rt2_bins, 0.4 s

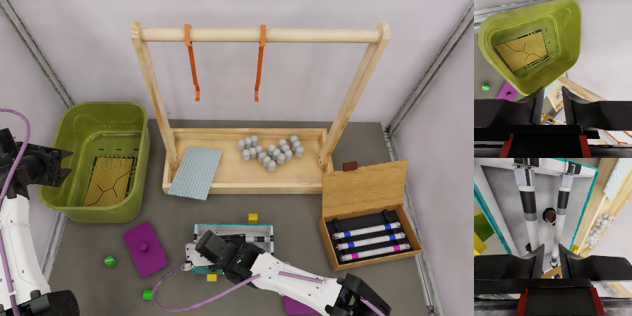R 274 -5 96, 48 17 -86, 87 5 50, 33. L 418 426 313, 66 11 -74, 75 -19 64, 40. Camera 4 -2 1050, 50 0 -86, 1 -100 1

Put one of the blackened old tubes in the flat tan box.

0 128 128 128 128 127 129 157 128 128 128 128 128 128 140
